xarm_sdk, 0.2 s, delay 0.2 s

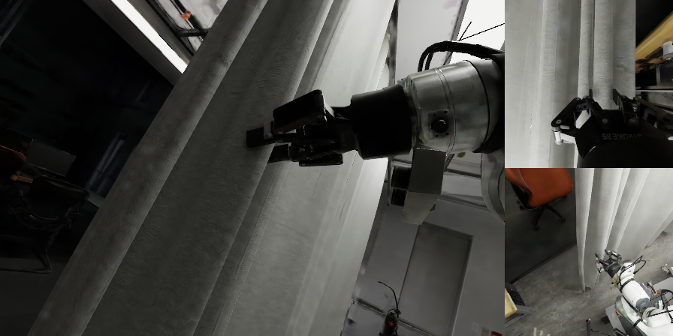R 456 213 559, 91 13 -41, -15 99 -2, 49. Camera 247 456 462, 64 -74 20, -74 -54 39
arm.set_servo_cartesian([456.0, 212.5, 559.2, -177.4, 66.1, -169.1])
arm.set_gripper_position(473)

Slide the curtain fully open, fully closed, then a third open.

arm.set_servo_cartesian([450.7, 247.0, 561.4, -180.4, 65.1, -172.3])
arm.set_gripper_position(89)
